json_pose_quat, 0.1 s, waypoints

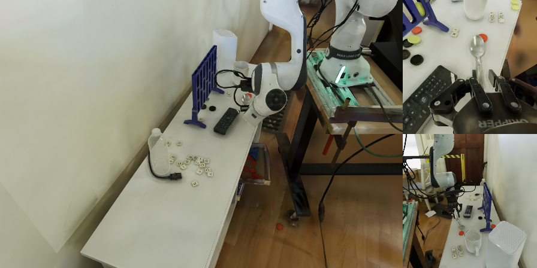R 351 89 33, 6 -71 -70, -100 -9 1, 32. Camera 566 1070 825, 1 -72 -69, -100 0 -1
{"arm": {"position": [0.351, 0.089, 0.033], "rotation": [0.264, 0.681, -0.621, 0.282], "gripper": 0.032}}

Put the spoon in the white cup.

{"arm": {"position": [0.353, 0.087, 0.019], "rotation": [0.259, 0.680, -0.624, 0.286]}}
